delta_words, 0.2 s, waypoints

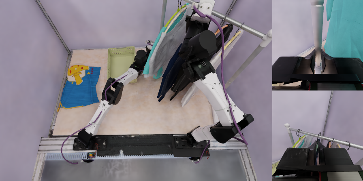R 245 376 527, 39 -30 87, 89 -10 -44, 6. L 137 792 761, 68 -15 72, 73 0 -69, 21. Camera 937, -3 88 47, 100 3 0

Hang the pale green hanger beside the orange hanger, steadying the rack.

R right 18 down 3 away 22 tipaway 3 tipright 2 close 6 L close 21
